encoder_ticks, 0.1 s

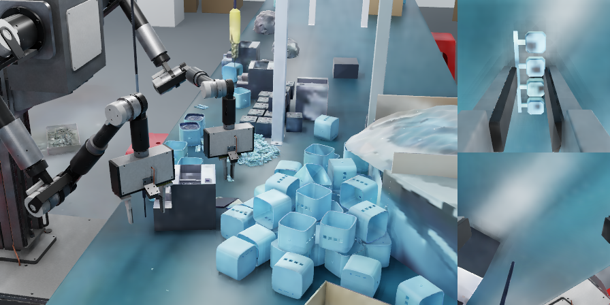R joints 119 -88 -72 -108 -8 137 21, 394 -412 112, 1 3 -100, -69 -72 -3, 82. L joints -127 -104 149 -66 -25 97 -1, 518 37 12, 0 0 -100, -85 -52 0, 15. Camera 850 -1698 881, -17 90 -41, 98 19 0
3406,1051,1233,815,1962,3604,2292,82,600,861,3748,1299,1764,3150,2033,15

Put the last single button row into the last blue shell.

3406,1051,1233,815,1962,3604,2292,82,589,862,3745,1274,1754,3178,2024,11
